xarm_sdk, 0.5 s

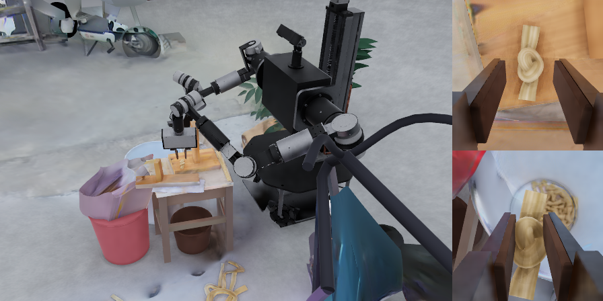R 557 -166 469, 45 6 -89, 12 -99 0, 16. L 567 69 525, -8 -30 -95, -97 26 0, 29. Camera 868 1477 1529, -28 -78 -56, -94 34 0
right.set_servo_cartesian([557.3, -165.6, 469.4, -179.8, -27.1, 6.9])
right.set_gripper_position(186)
left.set_servo_cartesian([566.7, 69.4, 525.2, 180.0, -18.0, -104.9])
left.set_gripper_position(338)

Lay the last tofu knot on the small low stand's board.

right.set_servo_cartesian([557.3, -165.5, 469.2, -179.8, -27.1, 6.9])
right.set_gripper_position(358)
left.set_servo_cartesian([566.6, 69.3, 525.3, 180.0, -18.0, -105.0])
left.set_gripper_position(349)
